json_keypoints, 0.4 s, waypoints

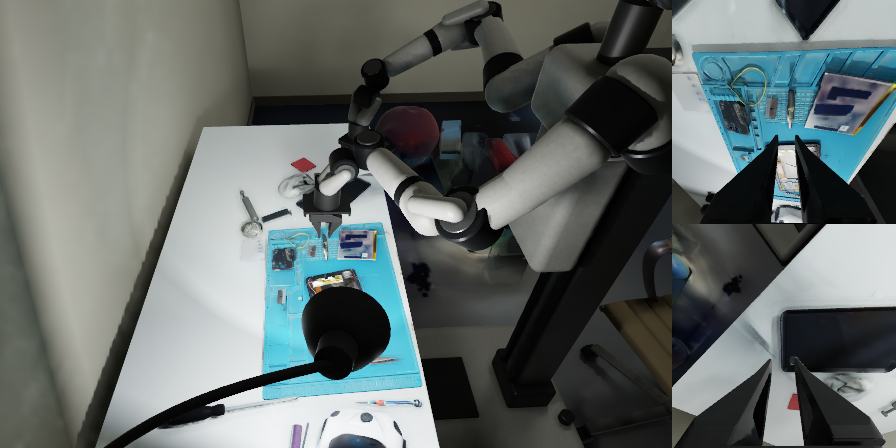R 354 -373 54, 1 0 -100, 65 76 1, 27. L 453 -73 68, 7 0 -100, -100 -6 -7, 20. Camera 456 667 762, -3 -74 -67, -100 4 0
{"right": {"points": [352.7, -373.3, 174.2, 338.8, -391.4, 54.1, 369.2, -355.4, 54.4]}, "left": {"points": [444.3, -73.2, 188.2, 433.1, -74.1, 67.0, 472.8, -71.8, 69.9]}}

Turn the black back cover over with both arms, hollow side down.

{"right": {"points": [349.6, -376.1, 129.9, 333.9, -394.2, 10.0, 364.5, -358.4, 9.8]}, "left": {"points": [444.4, -73.2, 188.2, 433.3, -74.2, 67.1, 473.1, -71.8, 70.0]}}
